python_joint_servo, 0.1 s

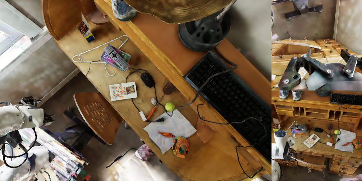R joints 2 -34 3 -162 10 131 11, 346 46 423, 3 11 -99, 23 97 11, 84. Camera 627 -287 1091, 7 5 -100, 58 -81 0
arm.servo_j([0.028, -0.595, 0.046, -2.823, 0.178, 2.279, 0.193])
arm.gripper.move(0.084)

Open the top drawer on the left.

arm.servo_j([0.096, -0.360, 0.218, -2.759, 0.205, 2.537, 0.395])
